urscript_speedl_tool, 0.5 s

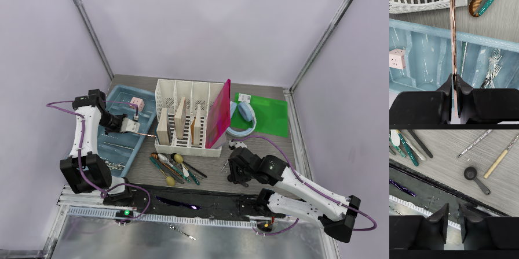R 180 836 267, -27 90 36, 94 15 32, 20. L -306 780 456, 41 90 14, -13 21 -97, 5. Camera 978, 1 86 51, 100 -2 0

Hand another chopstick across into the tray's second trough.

speedl(in_tool([-0.005, 0.108, 0.044, -0.16, 0.10, 0.32]), a=5) # right
rq_move(200) # right
speedl(in_tool([-0.104, -0.037, 0.010, -0.04, 0.00, -0.34]), a=5) # left
rq_move(255) # left
